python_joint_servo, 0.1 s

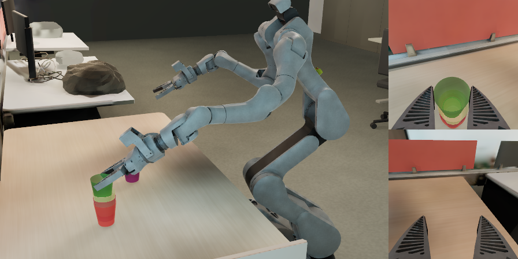R joints -73 -22 38 -130 22 -55 26, 531 -450 192, 88 6 -47, 7 -100 0, 119. L joints 17 50 12 -59 -31 34 -31, 759 520 168, 81 -13 -57, -16 -99 0, 83. Base. Camera 621 1959 865, -11 -93 -34, -99 12 0
right.servo_j([-1.277, -0.382, 0.664, -2.275, 0.390, -0.956, 0.451])
right.gripper.move(0.119)
left.servo_j([0.292, 0.871, 0.212, -1.026, -0.540, 0.599, -0.543])
left.gripper.move(0.083)
base.move(0.000, 0.000, 0.000)

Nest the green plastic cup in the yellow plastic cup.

left.servo_j([0.302, 0.839, 0.232, -0.955, -0.528, 0.523, -0.546])
left.gripper.move(0.072)
